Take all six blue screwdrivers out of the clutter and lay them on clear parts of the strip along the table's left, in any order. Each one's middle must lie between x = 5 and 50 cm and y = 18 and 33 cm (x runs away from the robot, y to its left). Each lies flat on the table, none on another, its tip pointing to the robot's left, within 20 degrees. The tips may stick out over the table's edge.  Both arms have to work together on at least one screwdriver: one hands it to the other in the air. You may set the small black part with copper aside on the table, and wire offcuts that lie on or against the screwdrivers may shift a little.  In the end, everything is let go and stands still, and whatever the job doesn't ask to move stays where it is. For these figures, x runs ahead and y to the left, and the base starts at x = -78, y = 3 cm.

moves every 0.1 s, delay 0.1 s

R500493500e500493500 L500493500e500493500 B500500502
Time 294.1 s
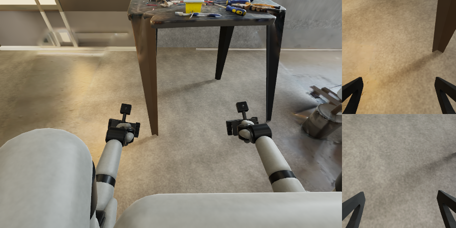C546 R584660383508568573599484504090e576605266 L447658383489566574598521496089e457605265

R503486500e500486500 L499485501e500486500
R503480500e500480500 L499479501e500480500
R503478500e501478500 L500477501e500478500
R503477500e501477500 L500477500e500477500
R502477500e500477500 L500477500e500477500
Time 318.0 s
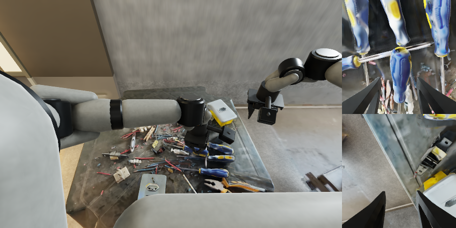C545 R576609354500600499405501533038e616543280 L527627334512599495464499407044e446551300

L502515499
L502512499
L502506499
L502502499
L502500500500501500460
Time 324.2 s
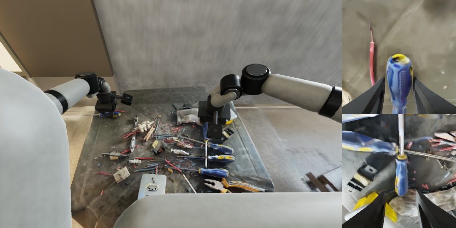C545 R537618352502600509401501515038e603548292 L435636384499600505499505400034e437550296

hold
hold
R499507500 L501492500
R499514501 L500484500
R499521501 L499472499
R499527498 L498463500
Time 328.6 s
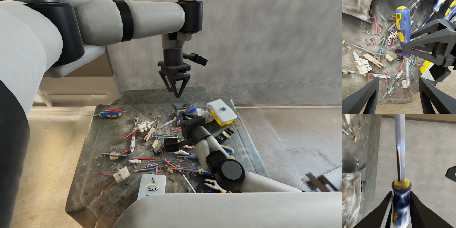C545 R509604355457508590490401504020e598588263 L507585360504596473542474413049e463516306

R494486506510508511490 L527497510
R498488506506505507490 L520497507e528491500
R501490505504502504490 L511497505e518490498
R503493506503502501490e495502498 L505495504
R503495504e497501499 L503497502
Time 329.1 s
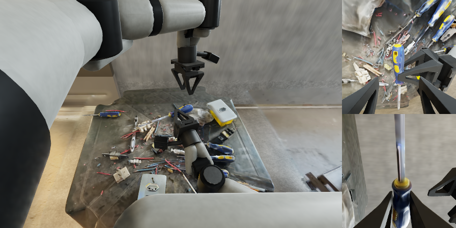C545 R506601355466491594505400492020e587596259 L516586364504596472543473414050e475515308

R501495503 L503498502
R501495504 L503498502
R501495504 L503498501
R501495503 L502498501
R501495503 L500498502
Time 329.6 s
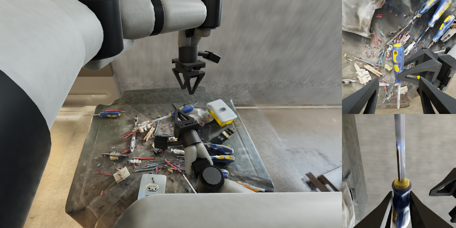C545 R507601356467491594505400492020e586597258 L516585364503596473542474413050e475515308

R501496502 L500498501
R501497501 L501498500
R500498500 L500498501
L500498501
hold
hold
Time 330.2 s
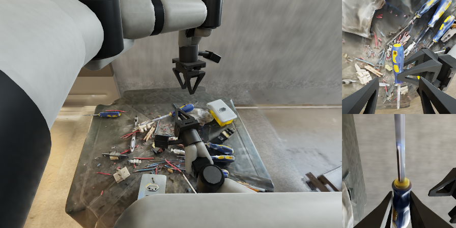C545 R507601356467490594505400492020e586597259 L516585364503596473542474413050e475515308

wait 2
L499505498
L499512496
L498521493
L495529492e494510502
L495526492498498499500e496508501
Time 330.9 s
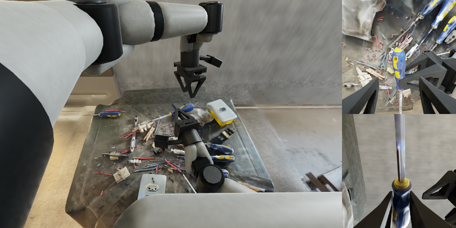C545 R507601356467490594505400492020e586597259 L517589363502597475540476411050e474517308

L496520493
L498518494
L499519493
L499516493
L499512494
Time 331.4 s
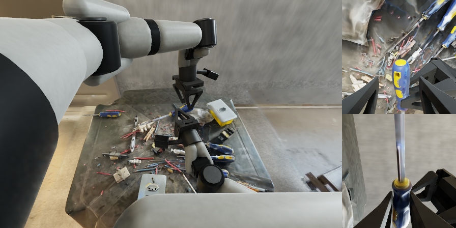C545 R507601356467490594505400492020e586597259 L517600361503597475540476412050e473522309

L499506496
L498503497
L498501497499499500460e502496499
L498500497499499500460e502496499
L497499499499499501465
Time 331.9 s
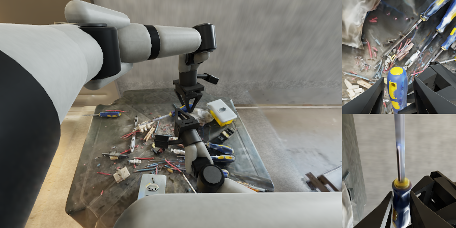C545 R507601356467490594505400491020e586597259 L517603359504596474540474412029e472524309

L498499500499499500478
L498499500499499500478
L499500499500500500479
hold
hold
hold
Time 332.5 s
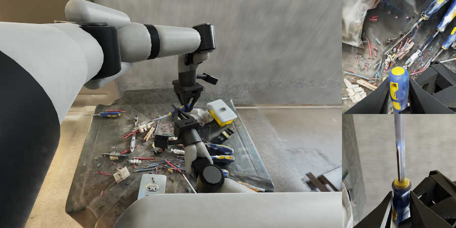C545 R507601356467490594505401491020e586597259 L517603359504596473541474412023e472524309

hold
R500499500499500500520
R500499501500500500520
R500499500500500500517
hold
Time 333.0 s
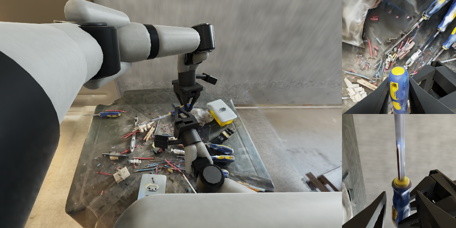C545 R507601356467490594505400491037e586597259 L516603359504596474541474413023e472524309

hold
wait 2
R503499493
R505500485
R513503471
R516507458
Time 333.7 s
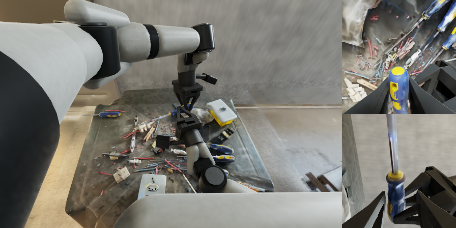C545 R508599355467489594505401490038e588597258 L516603359504596474541474413023e472524309

R536503467e533484466 L492501502501502501490
R552497482e541474471 L484503505502504501490e493493497
R562493496 L466507511504507501490
R559492499 L455508516507509501490
R559492503499500499500 L440512520509511503490
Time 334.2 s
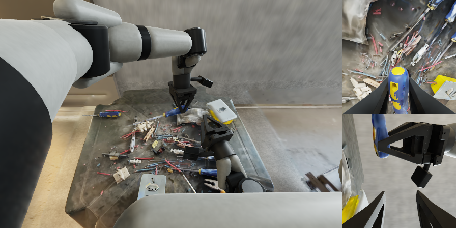C546 R530602341469489595506401490038e602591241 L508611358502597476532477408023e465527305

R559493505499501499500e521479471 L435515521509513503490
R557499504498505500500 L433515521509514503490
R557505503496507501500 L433515521509514503490
R556506507496510501500e496499475 L433515516507512502490
R556503512498512501500e491506481 L433513514506510502490
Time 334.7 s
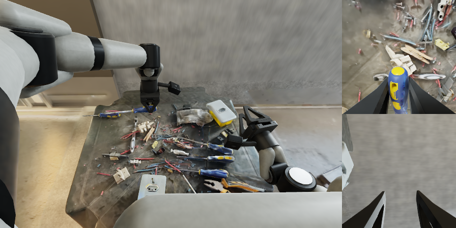C545 R564595351477489597503401489038e616579236 L480616370494600493508493401023e451523302

R558504515498514502500 L429512510504506502490
R561505517499515501500 L427512506503503502490
R559502518499515500500e483517496 L429512503
R560499519500516500500e480521499 L431511501e480511490
R550495515501513501500 L453519501e488518497
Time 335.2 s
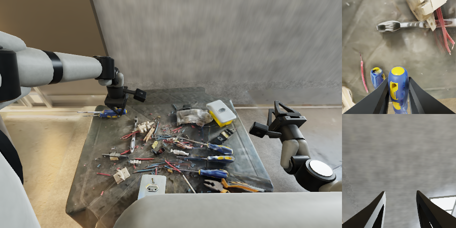C545 R594597359501491600501400491038e611584231 L448623373493600500498499400023e441527296

R541497513500510500500 L472531497
R527496509500507500500e485513504 L492532495
R517498506500505501500e481516501 L504523498
R507499502 L504512503
R503502501 L500507505
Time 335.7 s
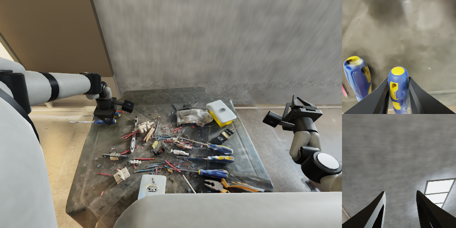C545 R609596364515490598500401490038e605591233 L438635372493600498500498400023e439535296

R499498501e491505499 L497504502
Re492505499 L498501501
hold
L499498502
L499498501
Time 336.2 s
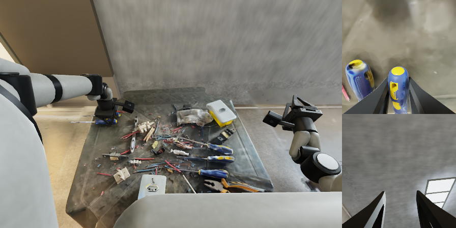C545 R609596364516490598501401490038e603593233 L438637372492600499500499400023e440537297

L499497501
L499498501
hold
hold
L500498501
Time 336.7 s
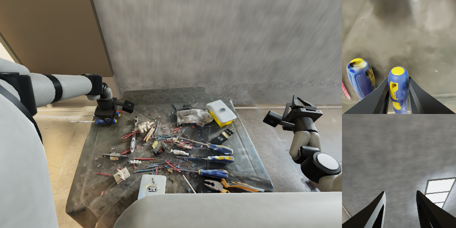C545 R610596364516490598500400490038e603593233 L437637373492600499500499400023e440537297

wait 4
L500499500500500500514
L500499499500500500510
L501498500500500500509
hold
hold
hold
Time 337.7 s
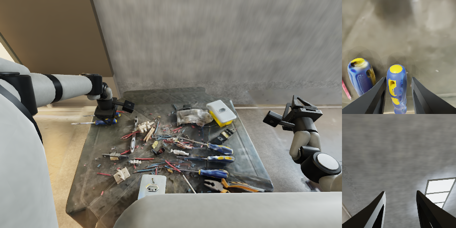C545 R610596364516490598500400490038e603593233 L437637373492600499500499400031e440536297

L500490499
L500481499
L499466501
L495456501
L510455494500498501506
L526459487500499500506
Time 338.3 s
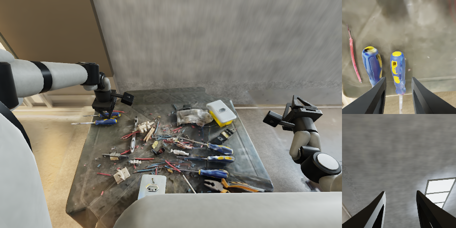C545 R610596364516490598500400490038e603593233 L438624373492600499499499400032e438529295

L547476480
L556490476
L560497476500502498500
L561500477499504497500
L563500481499507497500
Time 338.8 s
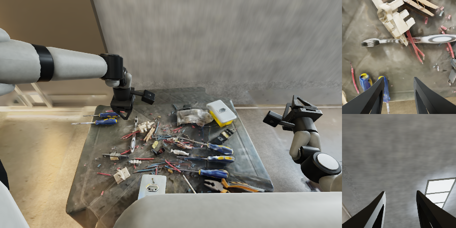C545 R610596364516490598500400490038e603593233 L463617362493600499498499400036e438520292

L565499483499508496500e510507510
L566501482499508495500e511510512
L565503481499508495500
L564504480499508496500
L566503479498509495500
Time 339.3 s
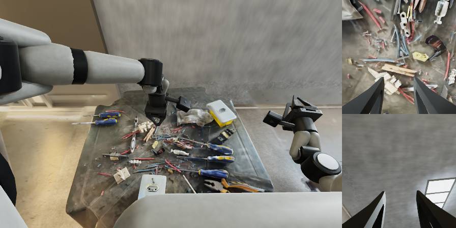C545 R610596364516490598500400490038e603593233 L495617355499600499484499401036e444524298

L567502479498509495500
L567502480498508495500
L568501480499508495500
L566502480499508495500
L554502484498506496500
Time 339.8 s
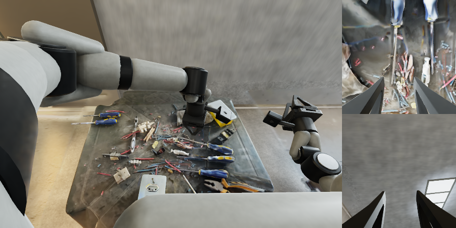C545 R610596364516490598500400490038e603593233 L528619346507600497469499405036e457530305

L545501487499505497500
L529500492499503498500
L519500494500502499500e510508503
L507499499
L501500498
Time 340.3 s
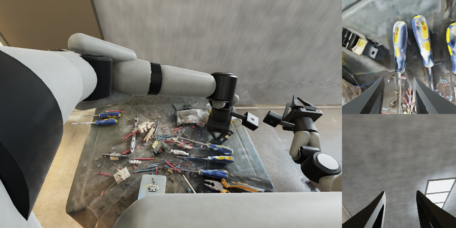C545 R610596364516490598500400490038e603593233 L545619341511599495462500407036e467535309

hold
hold
L499506499
L500514498
L501521498
L501526498500501500500
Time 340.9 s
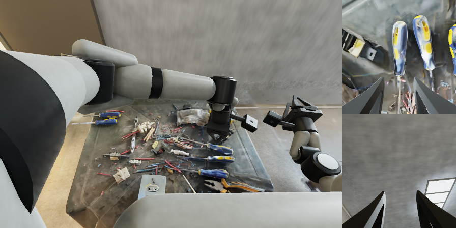C545 R610596364516490598500400490038e603593233 L545623341510599495463499407036e468538309

L501523498
L502518498
L503515499
L502516499
L501515499
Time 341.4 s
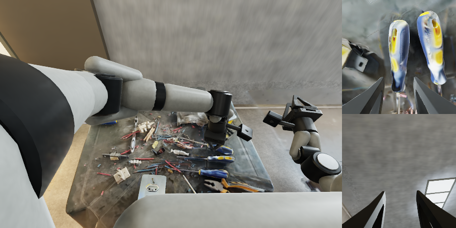C545 R610596364516490598500400490038e603593233 L545633341510599495463499407036e470544309

L501512499
L502505500
L502501499
L502499500500501499464
L502499500500501499464
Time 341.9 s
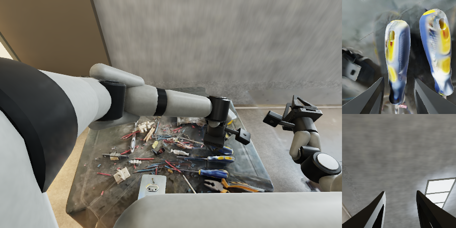C545 R610596364516490598500400490038e603593233 L544638340510599494463498407036e470547308

L500499501500501500479
L500500501500500500481
L500499501501500500481
L500499500500500500481
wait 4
L500490500
L500480500
L497461500
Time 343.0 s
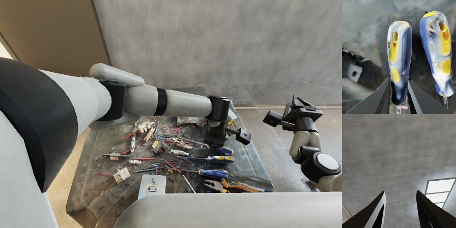C545 R610596364516490598500400490038e603593233 L545637340511599494462499407020e471547308

L492447503
L467456513501495500490
L443474519501491501490
L427491521499489502490
L427496521499489501490
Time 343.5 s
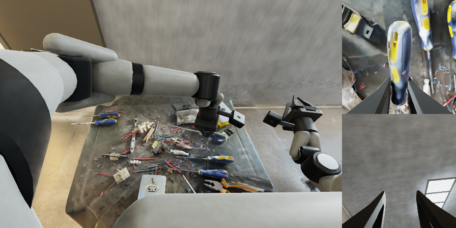C545 R610596364516490598500400490038e603593233 L531620344511599496467499405020e458533306

L431496519500491500490
L434495518500491499490
L432495520500490499490
L432495520500490500490
L431496519500490500490
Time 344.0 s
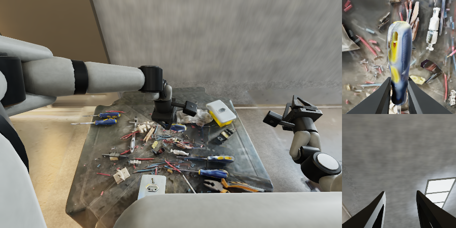C545 R610596364516490598500400490038e603593233 L497620353511599497482499402020e440528296

L431496519500490500490e476498481
L431497518500491500490e478501482
L430502513499492500490
L430505508499494500490
L430505507499496500490
